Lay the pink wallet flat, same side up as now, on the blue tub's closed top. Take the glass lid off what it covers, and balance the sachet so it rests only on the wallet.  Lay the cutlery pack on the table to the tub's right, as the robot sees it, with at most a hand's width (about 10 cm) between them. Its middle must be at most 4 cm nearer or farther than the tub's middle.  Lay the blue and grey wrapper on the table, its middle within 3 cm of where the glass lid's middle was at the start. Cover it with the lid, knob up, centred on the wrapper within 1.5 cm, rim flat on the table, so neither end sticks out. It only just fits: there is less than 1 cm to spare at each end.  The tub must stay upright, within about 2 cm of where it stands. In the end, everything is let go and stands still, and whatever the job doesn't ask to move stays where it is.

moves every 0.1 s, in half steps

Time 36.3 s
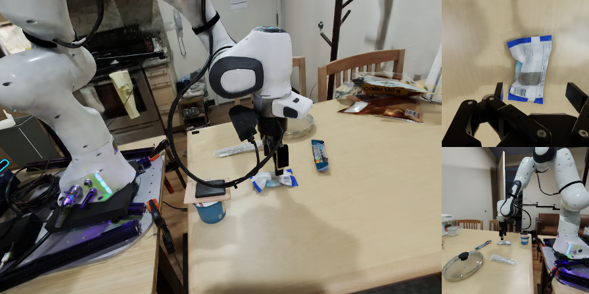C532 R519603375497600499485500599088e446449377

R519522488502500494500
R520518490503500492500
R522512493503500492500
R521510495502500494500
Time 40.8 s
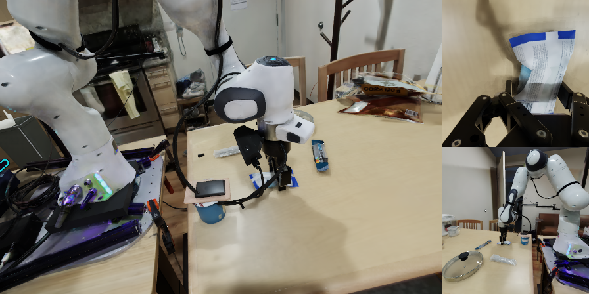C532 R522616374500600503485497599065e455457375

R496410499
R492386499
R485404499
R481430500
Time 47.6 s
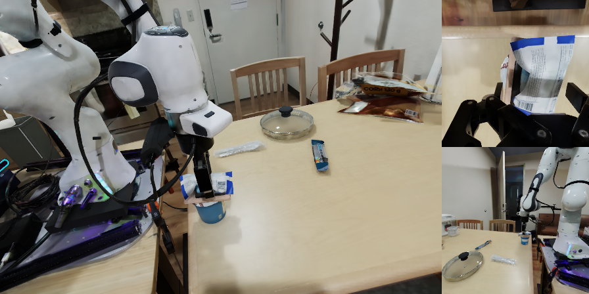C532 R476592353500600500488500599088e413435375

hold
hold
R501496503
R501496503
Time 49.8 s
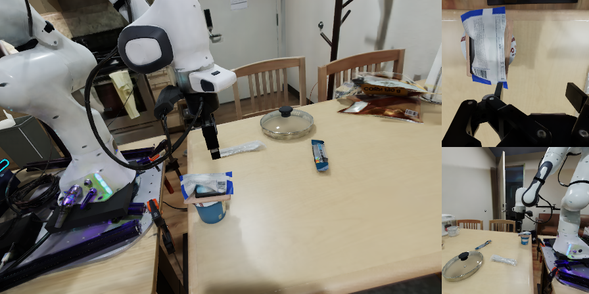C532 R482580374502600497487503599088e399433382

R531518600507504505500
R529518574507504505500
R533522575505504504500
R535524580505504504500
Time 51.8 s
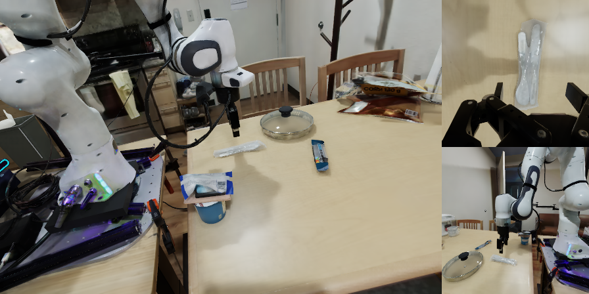C532 R495597422501600499488501599088e432441390

R519548517
R516546514
R515544512
R513542511
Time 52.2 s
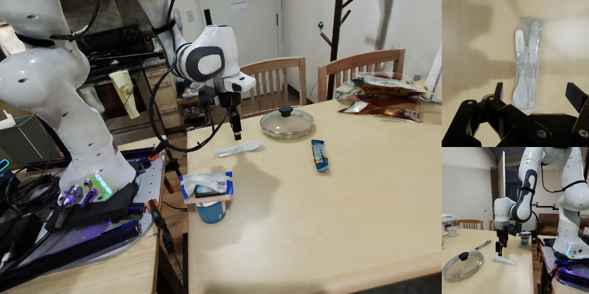C532 R496601423501600500488500599088e436444390

R513540511
R513538511
R514536509
R512530508
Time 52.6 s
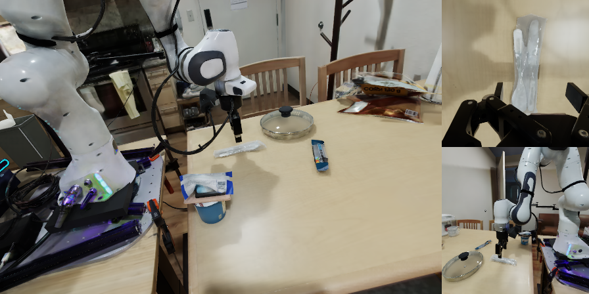C532 R496604424500600500488500599088e439445391

R513526507
R511522506
R511518504
R511518504
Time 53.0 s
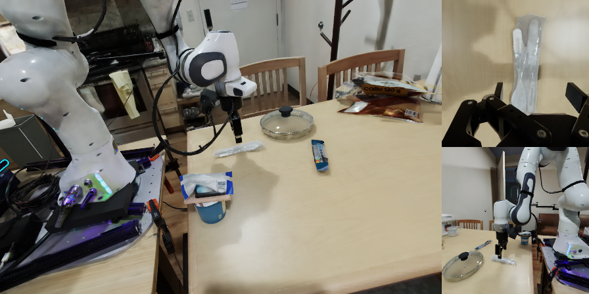C532 R496604424500600500488500599088e440446392

R511518504
R509518505
R507514505
R503508503
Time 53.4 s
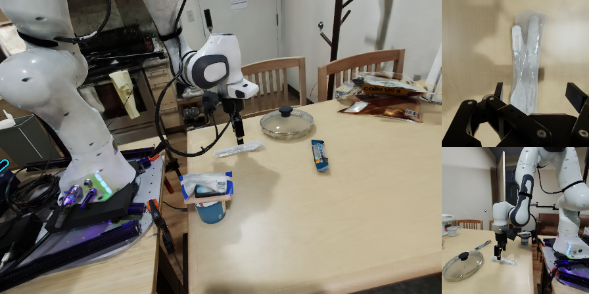C532 R497606425500600500488500599088e442447392

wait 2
R501496498
R499496497
R499496497
R499496497
R498496499
R498496499
R498496499
R498496499
R498496499
R498496499
R498496499
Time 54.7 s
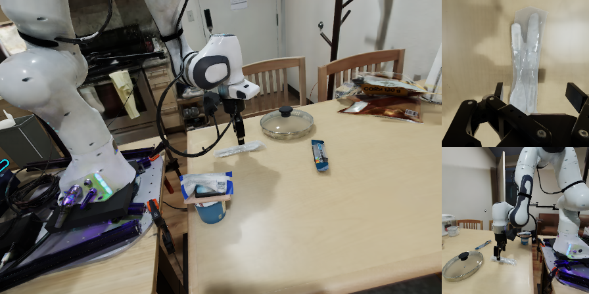C532 R498607425500600500488500599088e443448392

R496496499
R496498499
R494500498
R494500498
R496500499
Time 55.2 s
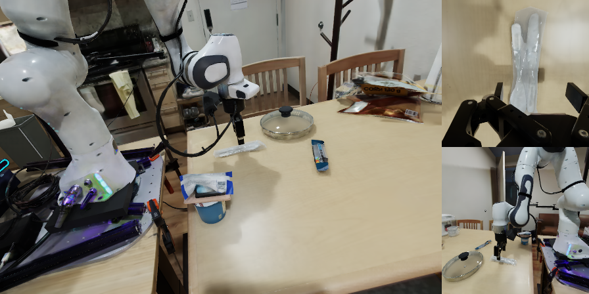C532 R498607425500600500488500599088e442448393

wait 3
R498520499
R494538498
R496552499
R499562502
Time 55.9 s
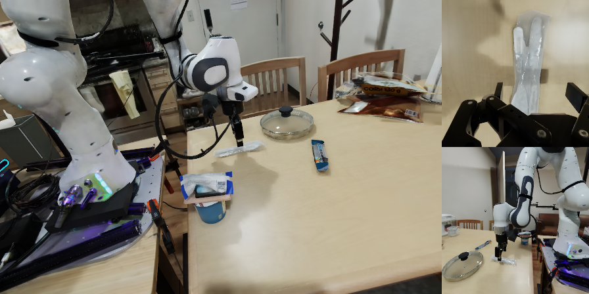C532 R496609424500600499488501599088e443449393

R503558503
R507548505
R513534505
R517524506
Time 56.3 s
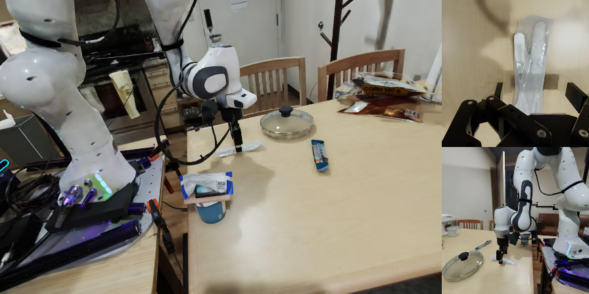C532 R495614424499600500488500599088e447451395

R517518506
R517518506
R515518505501500498460
R513518507500500500460
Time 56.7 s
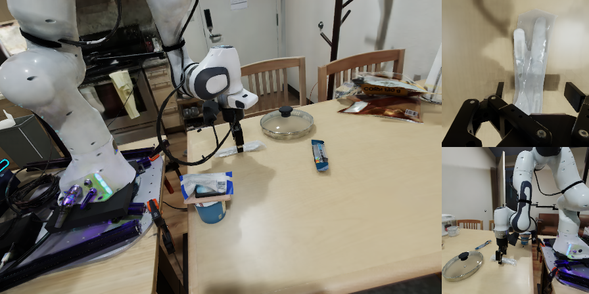C532 R496614424500600500488500599080e448452395

R507514505500500500460
R505508504500500500460
R502502501500500500460
R501498498500500500460
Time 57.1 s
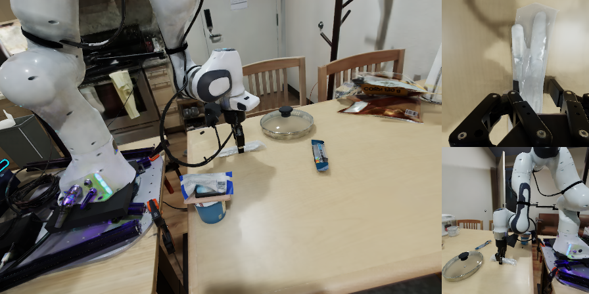C532 R497616425500600500488500599044e449454396

R499496497500500500460
R498498495500500500460
R497498497500500500460
R497498497500500500460
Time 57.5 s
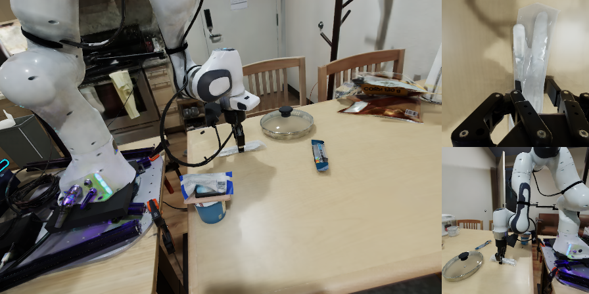C532 R497616425500600500488500599042e449453396

R497498497
R497498497
R497498497
R497498497
R497470497
R497442497
R497416497
R492396497
R488414498
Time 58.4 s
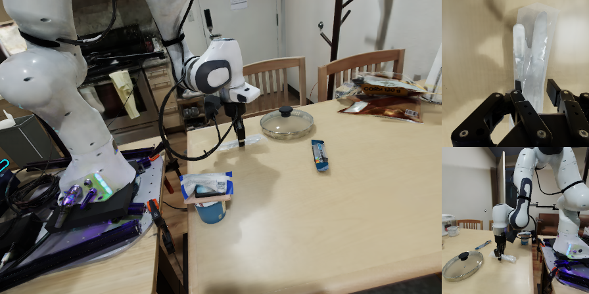C532 R499608425502600500489500599042e444449393

R484440497
R482466498
R481484500
R485492501501498504490
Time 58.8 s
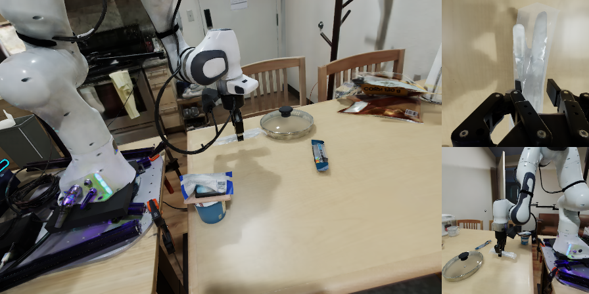C532 R498603424502600500489501599042e439446392

R489492502
R493490502
R496490501
R498492499
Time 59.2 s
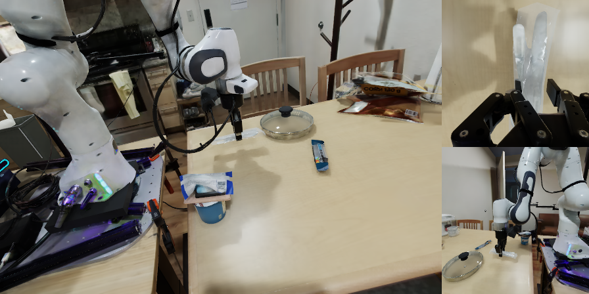C532 R497602424501600500488500599042e438445392

R498496499
hold
hold
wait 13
R503472499
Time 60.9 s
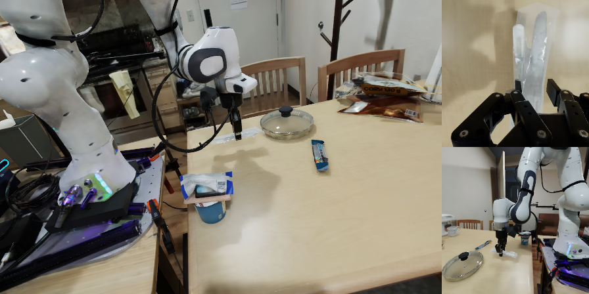C532 R497602424500600500488500599041e437444391

R501444496
R498402474500498500490
R496368450
R489364411498494499490
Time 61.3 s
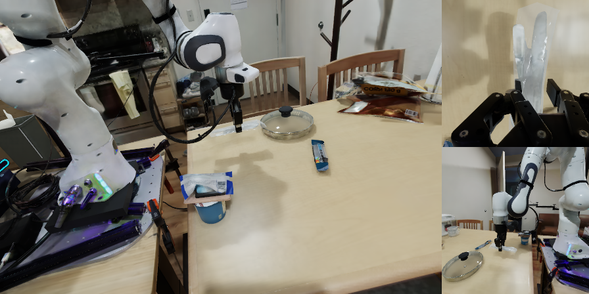C532 R498591422499600501489499599041e429440389

R478374380496494499490
R470412373496494499490
R469444377
R471468388
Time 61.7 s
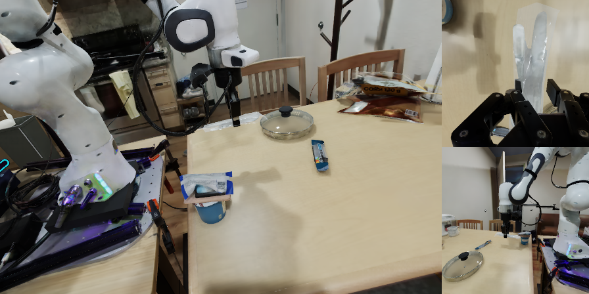C532 R497578405500600500487500599041e412435386

R475482419
R481488421
R482490419500496500490
R484490407
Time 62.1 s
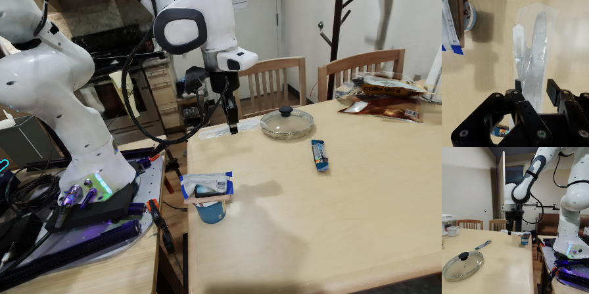C532 R494577392500600500486500599041e408434384

R485490423
R485490421
R484490418
R484490407
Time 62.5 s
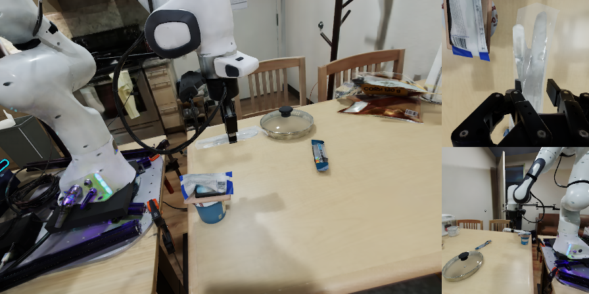C532 R493577381500600501486499599041e406434382

R485490423
R486490419498494499490
R485490414498494499490
R485490404498494499490
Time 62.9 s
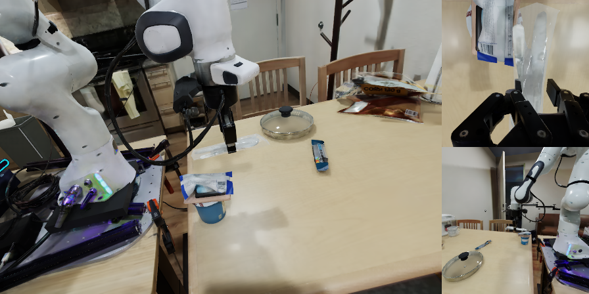C532 R492577369500600502486498599041e405433380

R484492418496494499490
R485492416496494501490
R486490413496494501490
R488490402496494501490
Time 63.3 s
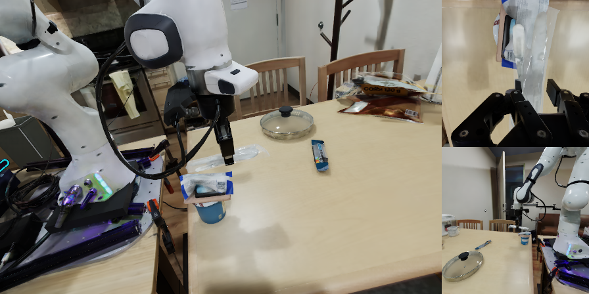C532 R490577357500600502485498599041e405433378

R491490416496496501490
R492494413496496501490
R494500409496494501490
R495506399497494503490
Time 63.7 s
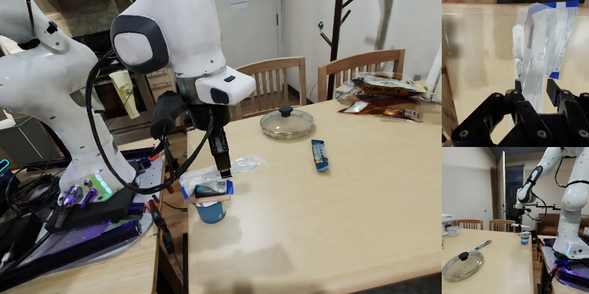C532 R488576346502600502485499599041e405434376

R496510414497494503490
R500526415497494503490
R500542415497494503490
R502554410495494502490
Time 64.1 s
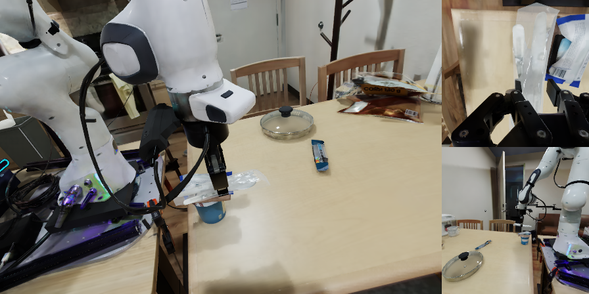C532 R486578335501600502484498599041e409434373

R506550424495496502490
R508564435
R511576445
R512590447
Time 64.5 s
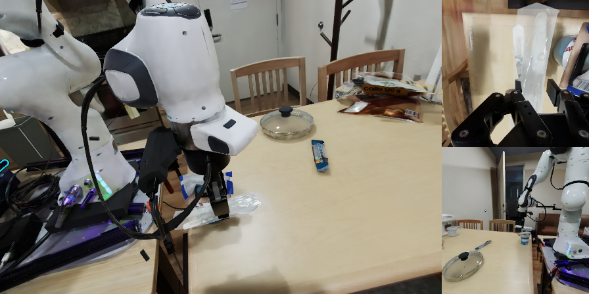C532 R485587327500600501483499599041e418437369

R510576455
R511584463
R514584471
R516586478
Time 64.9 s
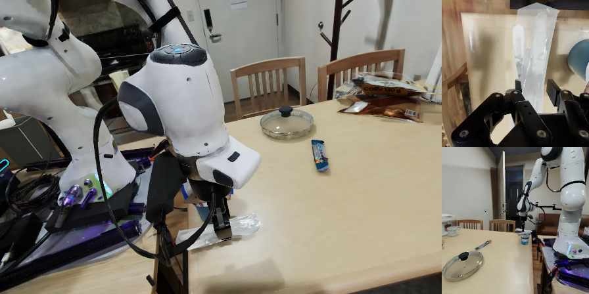C532 R485598324499600501483499599041e429441365

R515580482
R515558482
R515548482
R514540484
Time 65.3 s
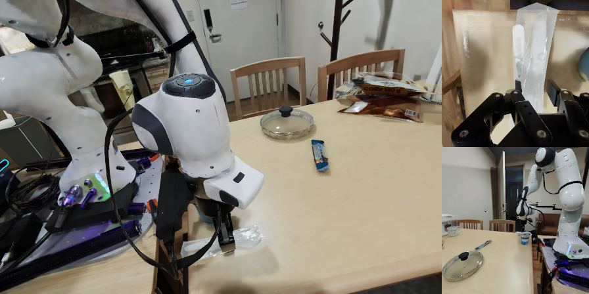C532 R485607324498600501483499599041e437446361

R513538486
R513536486
R513532488
R513528488
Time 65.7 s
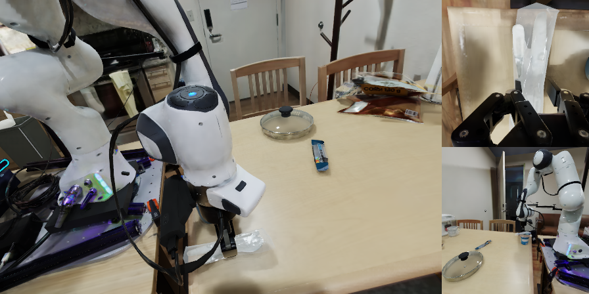C532 R485611323498600501483499599041e441449359

R513526488
R513526488
R511524487
R511520487
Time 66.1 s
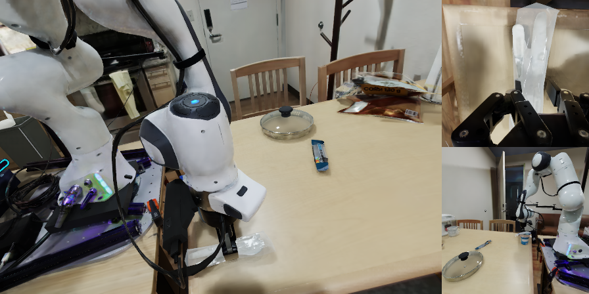C532 R485613323498600501483499599041e443451358

R511514487
R513510488
R513506488
R512506489499498496515
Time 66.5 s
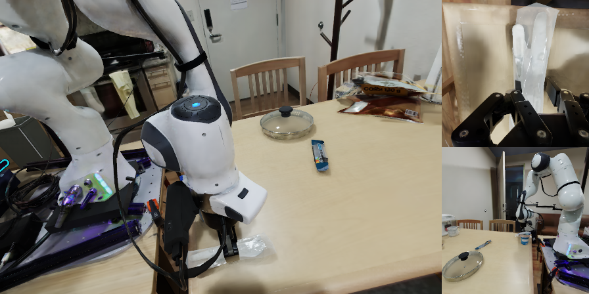C532 R486614323499600500483499598041e443451357

R508506490499498497515
R505506493499498497515
R501504496498500499509
hold
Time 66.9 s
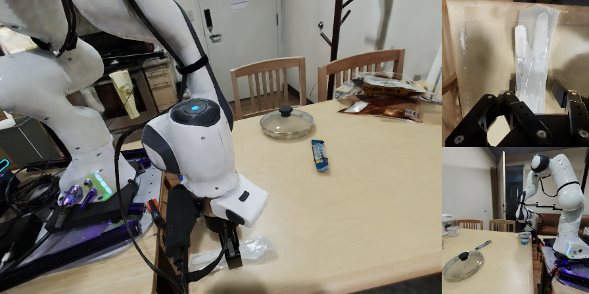C532 R486615322500600500482500598056e444452356

hold
hold
hold
hold
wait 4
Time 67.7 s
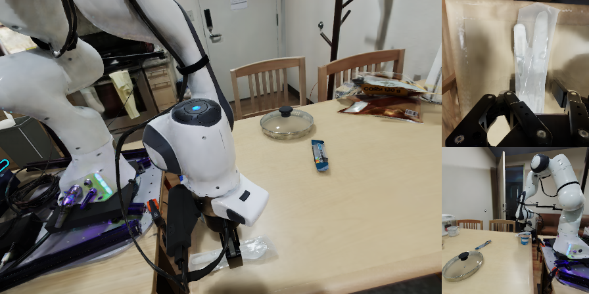C532 R487615322500600500482500598056e444452356

hold
hold
hold
hold
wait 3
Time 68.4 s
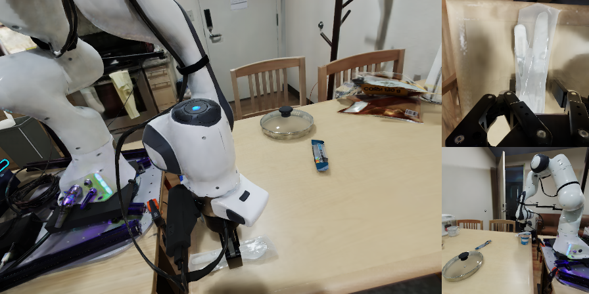C532 R486615322500600500482500598056e444452357

R499470502
R500442500
R501396504
R496360511
